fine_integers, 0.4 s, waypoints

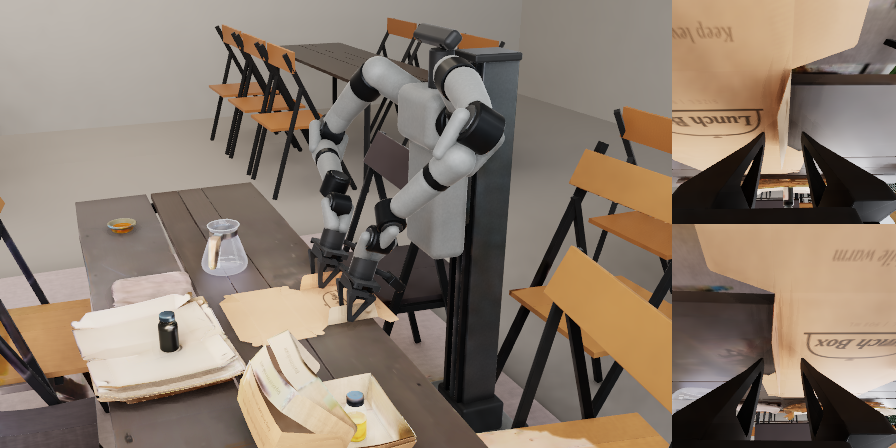R 299 12 24, 33 2 -94, -2 100 1, 44. L 294 197 22, 32 0 -95, 0 100 0, 43. Camera 871 1701 821, -32 -88 -34, -94 34 0
29906,1154,2351,-294,28079,245,4372,29417,19675,2173,-65,28162,19,4327

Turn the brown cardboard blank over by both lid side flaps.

28005,1022,2030,-241,27868,190,4426,27801,20090,1821,-124,27898,204,4422
